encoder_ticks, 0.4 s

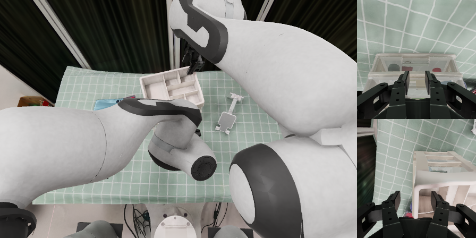R joints 9 22 3 -94 15 114 33, 630 -66 253, -9 24 -97, -95 -31 1, 50. L joints 8 15 -50 -141 82 138 5, 411 -45 107, 55 18 -82, -32 95 0, 26. Camera 166 -40 848, 38 0 -93, 3 -100 1
2152,2303,2081,975,2216,3344,2419,50,2134,2221,1474,443,2983,3623,2107,26

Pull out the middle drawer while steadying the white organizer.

2152,2309,2084,970,2229,3353,2406,50,2122,2261,1496,471,3019,3606,2095,27
